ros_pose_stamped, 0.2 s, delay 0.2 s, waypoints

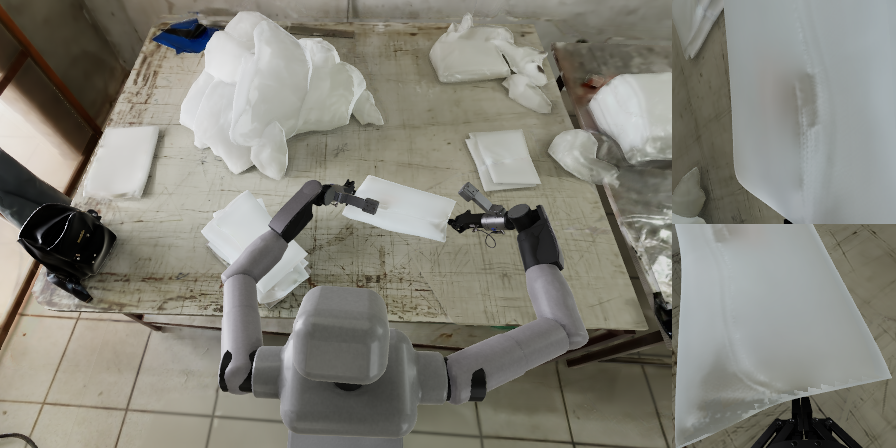R 533 -341 162, 36 56 -75, 80 -60 -6, 0. L 647 -9 163, 54 -40 -74, -71 26 -66, 0. Camera -103 11 1253, 49 3 -87, 4 -100 -1
right_pose: {position: {x: 0.5334, y: -0.3408, z: 0.1623}, orientation: {x: -0.841, y: -0.408, z: -0.305, w: 0.183}}
right_gripper: {position: 0.0000}
left_pose: {position: {x: 0.6471, y: -0.0094, z: 0.1633}, orientation: {x: -0.506, y: 0.782, z: -0.339, w: 0.128}}
left_gripper: {position: 0.0000}

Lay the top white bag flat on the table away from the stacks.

right_pose: {position: {x: 0.5452, y: -0.3814, z: 0.0677}, orientation: {x: -0.843, y: -0.398, z: -0.310, w: 0.185}}
left_pose: {position: {x: 0.6524, y: -0.0643, z: 0.0670}, orientation: {x: -0.497, y: 0.788, z: -0.345, w: 0.113}}
